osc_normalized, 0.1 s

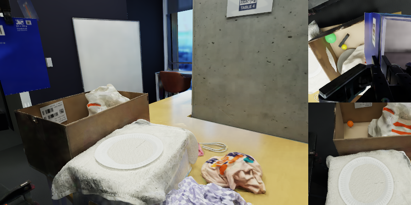R 508 412 601, 6 -1 -100, 33 94 1, 11. Camera 173 -404 481, 81 52 -27, 53 -85 -4

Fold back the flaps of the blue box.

[-0.008, 0.080, -0.025, 0.056, -0.020, -0.210, 1.00]
